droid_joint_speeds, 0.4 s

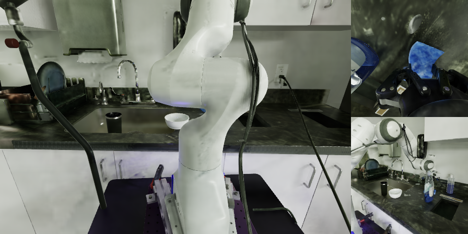R joints -17 38 0 -97 -1 135 42, 653 -193 12, 1 -1 -100, 86 51 0, 55. Camera -390 86 359, 93 -6 -36, -6 -100 0

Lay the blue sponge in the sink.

[-0.01, 0.01, 0.01, 0.02, 0.01, -0.03, -0.01, 0.83]
